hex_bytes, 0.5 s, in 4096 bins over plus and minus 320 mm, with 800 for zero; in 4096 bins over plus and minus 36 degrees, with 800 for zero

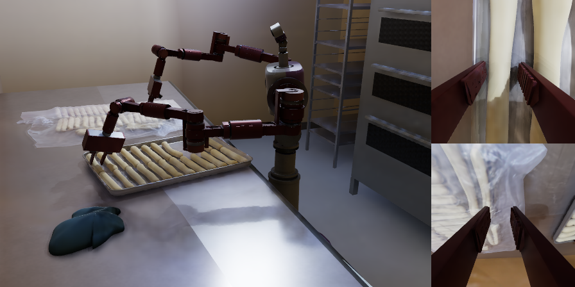R -357 630 2300, -29 95 -6, 24 1 -97, 25. L -524 744 1806, -40 89 22, 84 26 48, 39. Base. Camera 777, 0 34 94, 100 0 0

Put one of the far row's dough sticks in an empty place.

7FE8027FD800800800BCA7FB82081E7F580E812A15800800808
